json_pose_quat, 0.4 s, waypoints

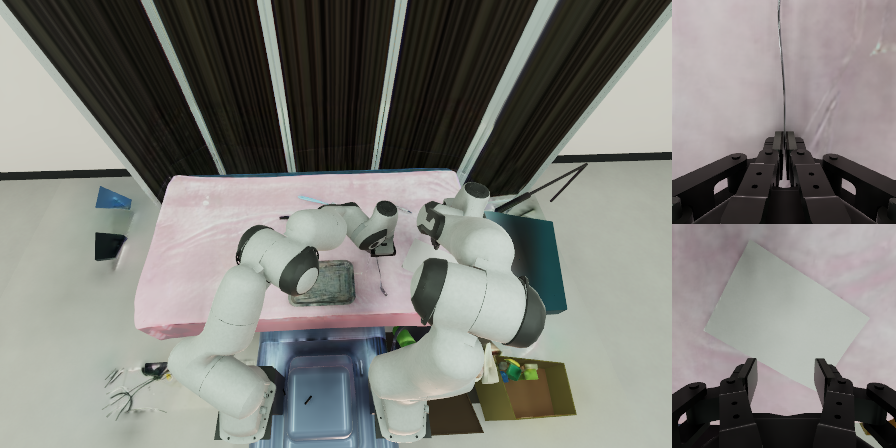R 446 -439 171, 0 0 -100, 4 -100 0, 44. L 492 -213 22, 1 0 -100, -5 100 0, 3. Camera -106 -43 1213, 53 0 -85, -1 -100 0
{"right": {"position": [0.446, -0.439, 0.171], "rotation": [0.000, -1.000, -0.018, 0.002], "gripper": 0.044}, "left": {"position": [0.492, -0.213, 0.022], "rotation": [0.003, -0.026, 1.000, -0.002], "gripper": 0.003}}

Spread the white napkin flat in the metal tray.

{"right": {"rotation": [0.001, -1.000, -0.017, 0.003], "gripper": 0.045}, "left": {"position": [0.477, -0.172, 0.082], "rotation": [-0.002, -0.171, 0.985, -0.003], "gripper": 0.000}}
